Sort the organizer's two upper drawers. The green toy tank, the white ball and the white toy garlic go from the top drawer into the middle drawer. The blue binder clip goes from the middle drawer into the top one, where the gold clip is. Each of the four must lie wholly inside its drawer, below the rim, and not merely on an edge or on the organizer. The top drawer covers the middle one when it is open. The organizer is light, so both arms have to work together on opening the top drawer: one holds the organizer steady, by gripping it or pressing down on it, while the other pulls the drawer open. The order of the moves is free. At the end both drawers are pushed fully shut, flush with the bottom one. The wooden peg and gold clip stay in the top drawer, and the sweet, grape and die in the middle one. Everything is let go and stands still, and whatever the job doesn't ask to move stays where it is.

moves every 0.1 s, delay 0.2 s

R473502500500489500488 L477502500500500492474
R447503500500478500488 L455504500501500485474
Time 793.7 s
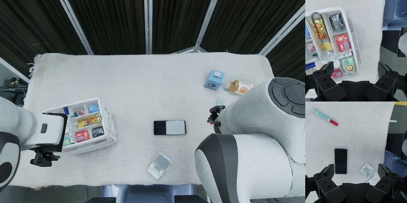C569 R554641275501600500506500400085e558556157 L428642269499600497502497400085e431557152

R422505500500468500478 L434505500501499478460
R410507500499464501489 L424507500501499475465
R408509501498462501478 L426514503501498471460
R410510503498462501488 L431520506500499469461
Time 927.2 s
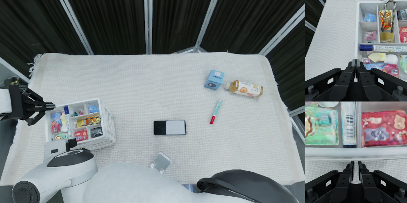C569 R429685268494593537598498519010e527561225 L408651303542585533523525406001e391560172

R494507504 L501503496
R496504504 L502503496
R498502504 L502503497
R500501503 L502503497
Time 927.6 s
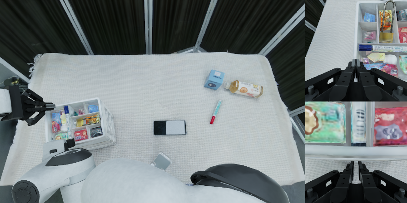C569 R427687268493593536598499520010e525562226 L408652303543584533523525406001e391560172

R500500503 L502503497
R500500503 L502503497
R500500503 L502503497
R500500503 L502502497
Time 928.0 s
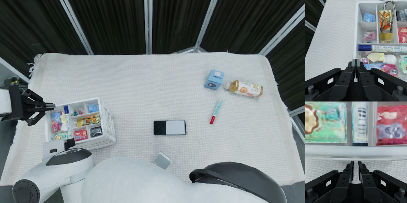C569 R427688268493593536598500520010e525563227 L408652303543584533523525406001e391560171

R501500503 L502502497
R501500503 L502503497
R501500503 L502502497
R501500503 L502502497
R501500503 L502502497
R502493494499500500511 L502493497
R504486485497500500511 L501483497
R506474478494500499540 L495473496498500499527
R509463471490500497532 L488462498500499499527
R513454467489499496540 L474452501501499499540
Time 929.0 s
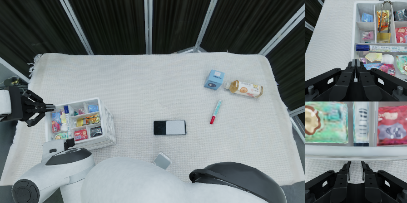C569 R426687268493593535598501519021e525562226 L408652302543585531522523405002e392560171

R518450466489499495540 L465446501502499499540
R519463473493499495537 L472453503503499499540
R520478479497499495524 L483463504504499499540
R520492483499499495512 L494473505504500499533
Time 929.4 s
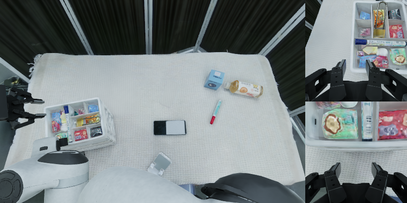C569 R425676262492597523598504519067e529559223 L401645299543586528523520405046e393560168

R519500483498499495500 L500478505504501499521
R519502483498499496500 L501480505503501500508
R518502483498499496500 L501479505503501500500
R516500486499499497500 L500481505503500500500
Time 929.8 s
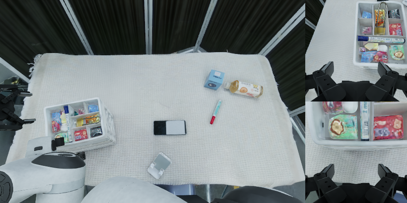C569 R425672261493597523598503519085e531557219 L398642299543585529524520405085e393561167

R513497491 L499486503
R508496496 L499493502
R504496499
R500498501
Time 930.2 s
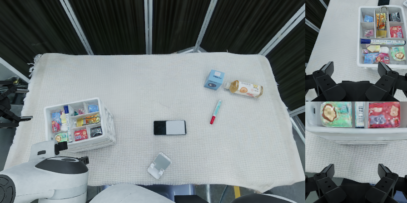C569 R429673257495598521598500520085e532556217 L398637300543585531522524405085e392561165

L501503501
R497502501 L501503501
R497502500 L500503500
R497502500 L499503500
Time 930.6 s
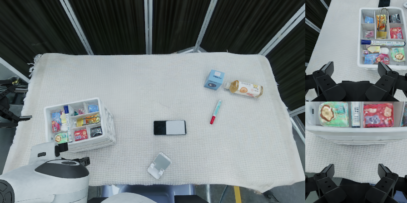C569 R430672257496597522598500520085e533555214 L399637300543584532523523406085e392562165

R497502500 L498503500
R497502500 L498503500
R497502500 L499503500
R497502500 L499502500
R497502500
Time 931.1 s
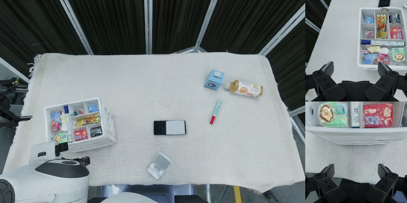C569 R430672257496597522598500520085e533555215 L398637300543584531524523406085e392562165

R497501500
R496500500
R496499501
R497499501
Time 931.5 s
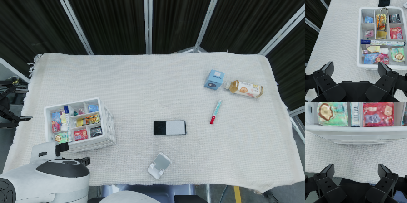C569 R430673257496598521598500520085e533555215 L398637300543584531524523406085e392562165

R498499500
hold
hold
hold
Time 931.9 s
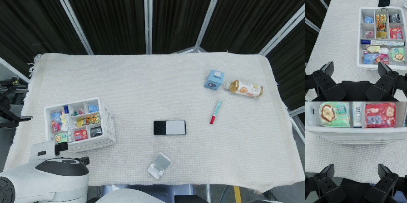C569 R429672257495598521598500520085e532555216 L398637300543584531524523406085e392562165

hold
hold
hold
hold
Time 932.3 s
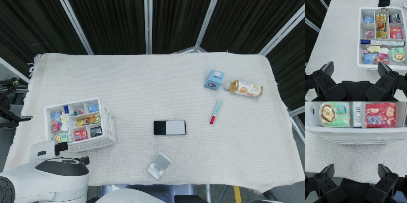C569 R429672257495598521598500520085e532555216 L398637300543584531524523406085e392562165

hold
hold
hold
hold
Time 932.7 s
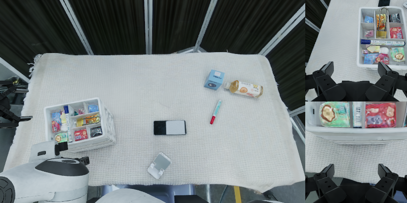C569 R429672257495598521598500520085e532555216 L398637300543585531523523406085e392562165

hold
hold
hold
hold
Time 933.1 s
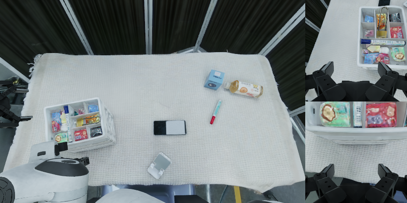C569 R429672257495598521598500520085e532555216 L398637300543585531523523406085e392562165

done
